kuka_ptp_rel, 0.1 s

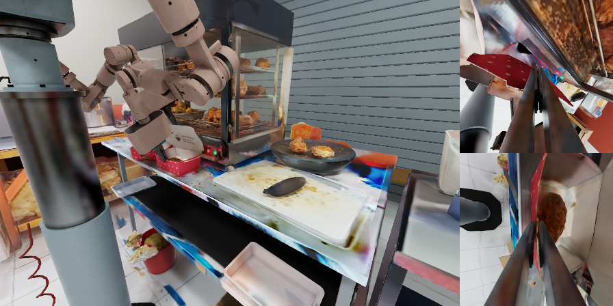R joints -51 93 4 -96 15 88 -4, 304 -27 67, 40 19 -89, 91 4 42, 5. L joints 46 95 -25 -99 -26 93 -117, 413 35 185, 34 -34 -88, 55 -69 47, 0. Camera -74 -723 335, 71 63 -31, 67 -75 0

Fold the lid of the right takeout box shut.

R: GRIP(2.5)
L: PTP_REL {A1 2.19, A2 -0.31, A3 1.69, A4 -1.76, A5 2.09, A6 0.19, A7 -1.18}
